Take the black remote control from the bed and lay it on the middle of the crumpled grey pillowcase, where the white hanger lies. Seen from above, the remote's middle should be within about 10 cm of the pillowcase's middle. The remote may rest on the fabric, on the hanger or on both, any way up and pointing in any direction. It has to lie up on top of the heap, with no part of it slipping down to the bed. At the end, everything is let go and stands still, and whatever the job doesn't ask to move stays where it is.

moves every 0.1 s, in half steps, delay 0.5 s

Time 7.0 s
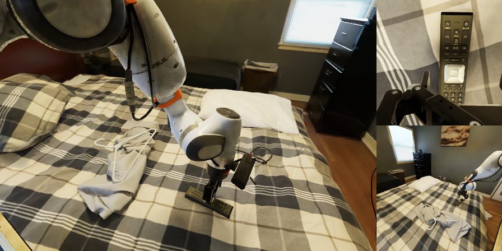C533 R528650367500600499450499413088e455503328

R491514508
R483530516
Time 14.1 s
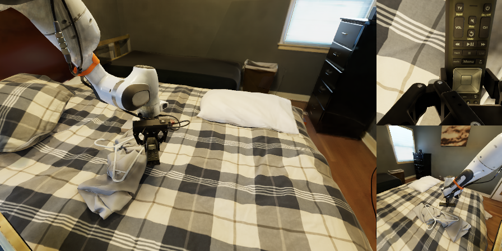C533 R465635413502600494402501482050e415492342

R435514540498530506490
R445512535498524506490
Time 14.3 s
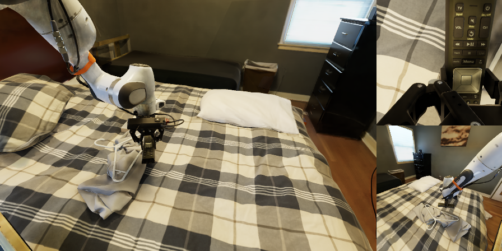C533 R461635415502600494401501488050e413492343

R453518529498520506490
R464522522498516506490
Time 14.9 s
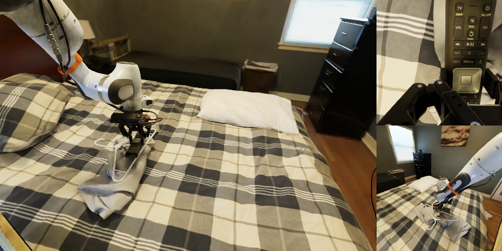C533 R447636424502600493400502506050e406496346

R478510510500508508490
R478508510500508508490
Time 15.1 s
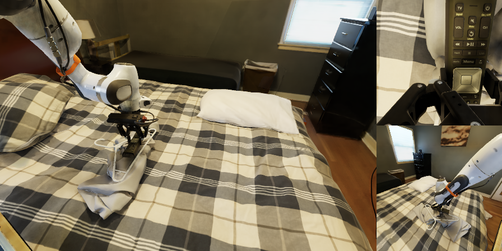C533 R444638426502600493400503510050e405497347

R476508509500508508490
R476508509500508508490
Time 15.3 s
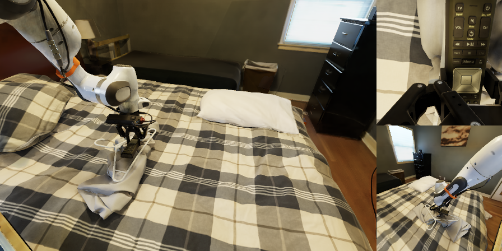C533 R443641427502600492401503513050e404499349

R480506504500506508490
R482502503500504508490
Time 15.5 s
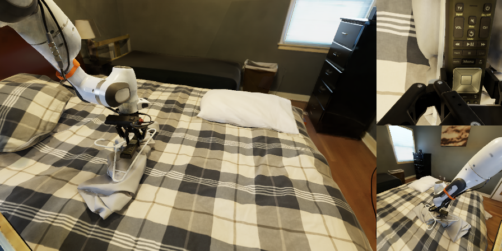C533 R442642428502600492401503514050e404500349

R485498500500504508490
R487496500500504508490
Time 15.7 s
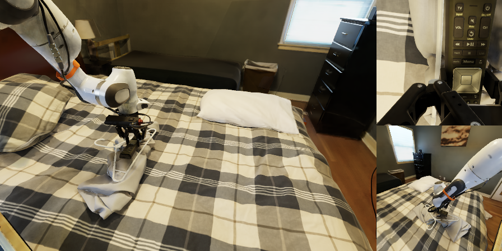C533 R442642428502600492401503515050e403501350

R488496498500504508490
R488496498500504508490
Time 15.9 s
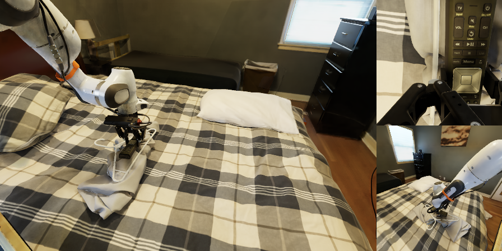C533 R441643429502600492401503516050e403502350

R490496499500502508490
R492496498500500506490
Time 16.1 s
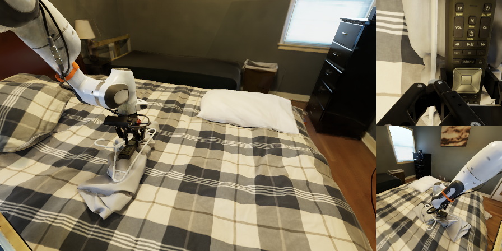C533 R440644429502600492401503516050e403502351

R496496499
hold
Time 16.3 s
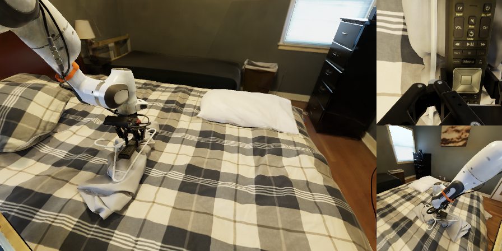C533 R440644429502600492401503517050e403502351

hold
hold
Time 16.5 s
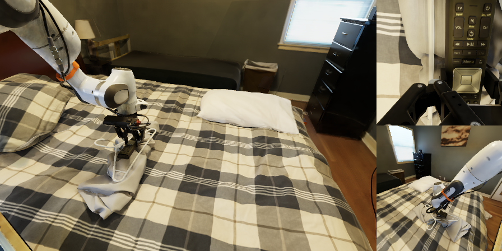C533 R439644429501600492402502518050e403502351

hold
R498496499
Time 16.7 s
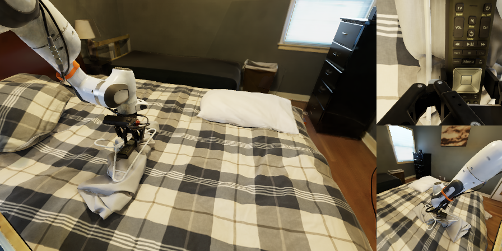C533 R439644429499600492402501519050e403502351

R496496499
R498496499
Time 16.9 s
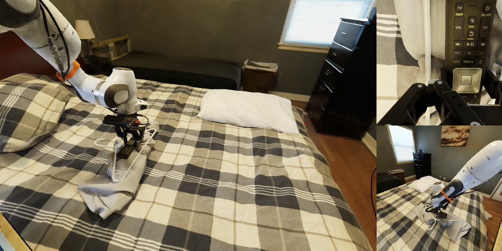C533 R439644429499600492402500519050e403502351

hold
hold
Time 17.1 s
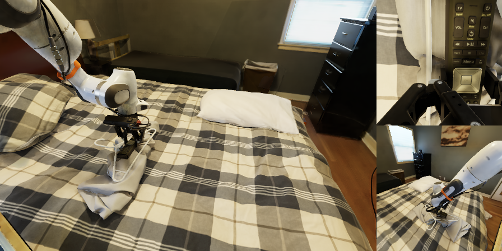C533 R439644429498600492402500518050e403502351

hold
R501502496
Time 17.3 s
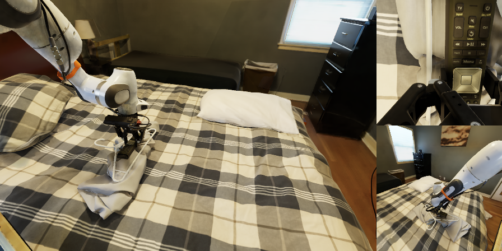C533 R439644429498600492402500518050e404502351

R501502496
R500512494
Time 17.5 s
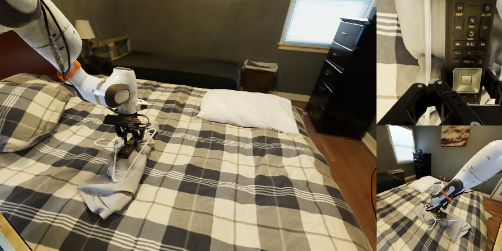C533 R439643430498600492402499518050e404502351

R499522491500504500490
R498522493
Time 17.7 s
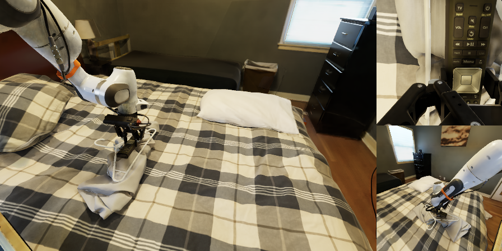C533 R439643430498600492402499518050e404502351

R501522496
R504518501501502498520
R505516504501502496520
R505514506501502496520
R505514506501502496513
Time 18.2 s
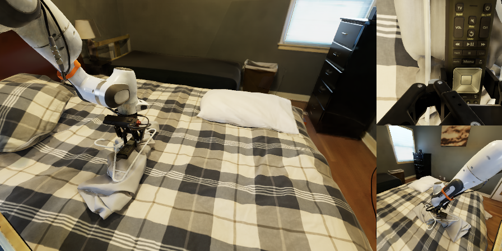C533 R438644429497600492402499519050e404502351

R505514506
R505514506
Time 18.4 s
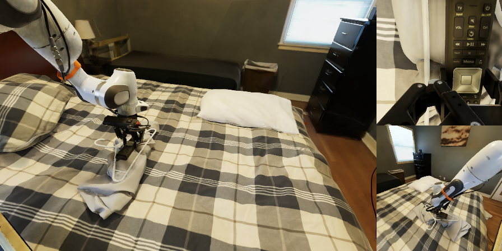C533 R438644428497600491402498519050e404502351

R505514506
R505514506
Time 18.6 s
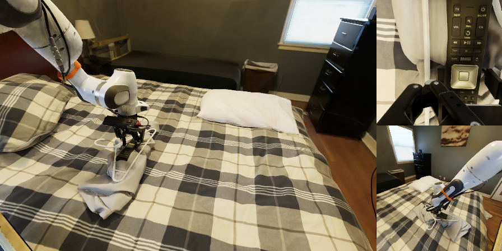C533 R438644428497600491402498519061e404502351

R502510507
R500506506
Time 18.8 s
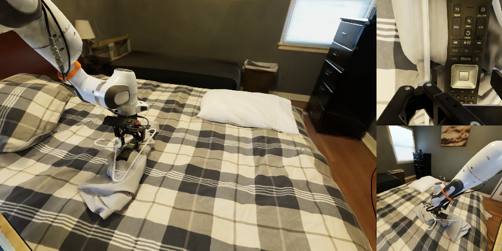C533 R438644428497600491402498519070e404502351

R500502508
R500498506
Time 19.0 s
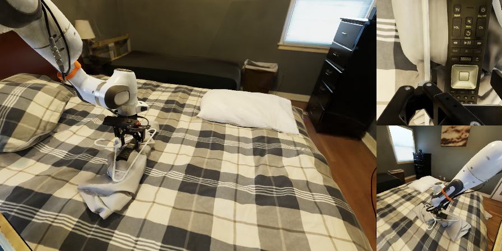C533 R438645428497600491402499519070e404502351

R501476503
R502454501
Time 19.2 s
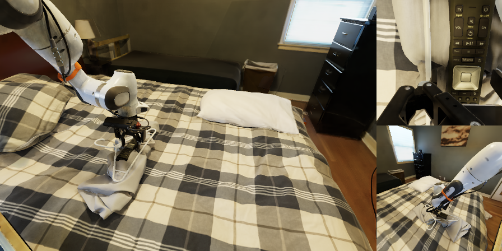C533 R439646428497600491402499519070e404503351

R503416497500500500518
R500382492497500501518
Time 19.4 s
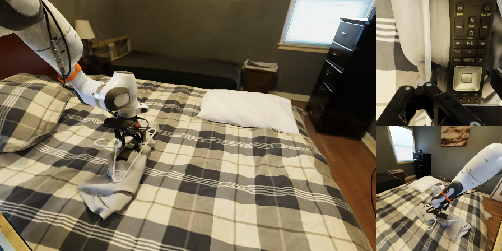C533 R439646428498600492402500520070e404504351

R497358482496498501515
R496346474495498503506
